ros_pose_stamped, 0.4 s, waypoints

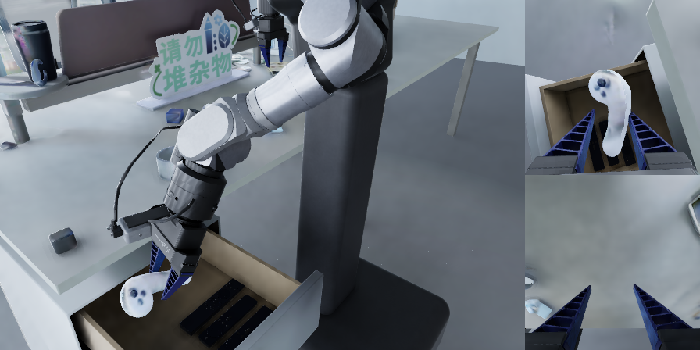R 366 -270 371, 0 -1 -100, 5 -100 1, 71. L -28 547 213, 14 48 -86, 97 -24 2, 54. Camera -506 823 754, 55 -66 -51, -76 -65 0
right_pose: {position: {x: 0.3661, y: -0.2695, z: 0.3714}, orientation: {x: 1.000, y: 0.025, z: 0.002, w: 0.003}}
right_gripper: {position: 0.0710}
left_pose: {position: {x: -0.0279, y: 0.5466, z: 0.2135}, orientation: {x: -0.759, y: -0.596, z: -0.212, w: 0.152}}
left_gripper: {position: 0.0538}

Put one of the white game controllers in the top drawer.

right_pose: {position: {x: 0.3659, y: -0.2695, z: 0.3714}, orientation: {x: 1.000, y: 0.025, z: 0.002, w: 0.003}}
right_gripper: {position: 0.0715}
left_pose: {position: {x: -0.0216, y: 0.5453, z: 0.1134}, orientation: {x: -0.694, y: -0.672, z: -0.198, w: 0.166}}
left_gripper: {position: 0.0135}
